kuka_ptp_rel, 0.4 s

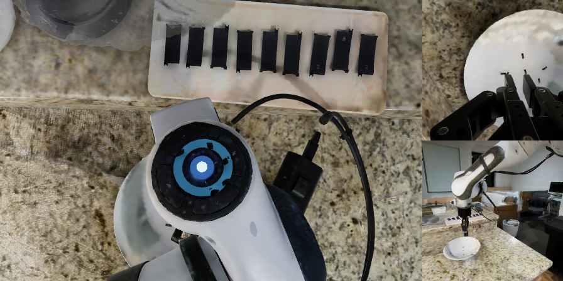R joints 0 20 23 -111 -8 127 -36, 559 231 100, -4 0 -100, -90 43 3, 17. Camera 554 222 803, 12 1 -99, 3 -100 -1

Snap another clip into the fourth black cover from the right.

PTP_REL {A1 0.72, A2 2.78, A3 -0.36, A4 -1.95, A5 -2.61, A6 4.45, A7 -3.09}
GRIP(16.1)
